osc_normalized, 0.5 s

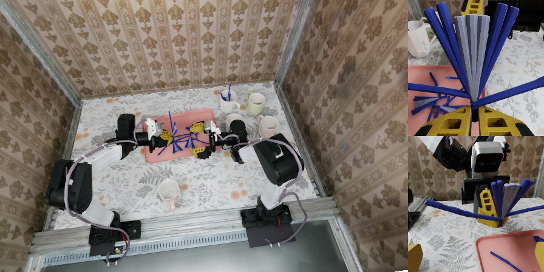R 280 -36 195, 6 100 2, 100 -6 1, 92. L 318 57 169, 14 -95 -29, -99 -14 0, 3. Camera -192 -49 961, 54 -4 -84, -10 -100 -2

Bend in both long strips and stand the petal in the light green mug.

[-0.043, 0.101, 0.010, 0.017, -0.019, 0.046, -1.00, -0.145, -0.003, 0.057, -0.121, 0.047, -0.030, 1.00]
